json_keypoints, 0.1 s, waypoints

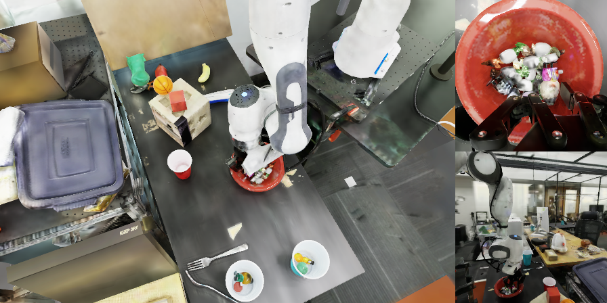R 437 -23 32, 0 11 -99, 99 -15 -2, 37. Camera 766 242 945, -31 -34 -89, -74 68 0
{"arm": {"points": [437.3, -35.6, 151.7, 408.9, -18.1, 32.9, 465.3, -26.9, 31.9]}}

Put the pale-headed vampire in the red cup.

{"arm": {"points": [441.6, -36.2, 140.3, 432.4, -22.3, 21.1, 452.2, -25.0, 20.9]}}
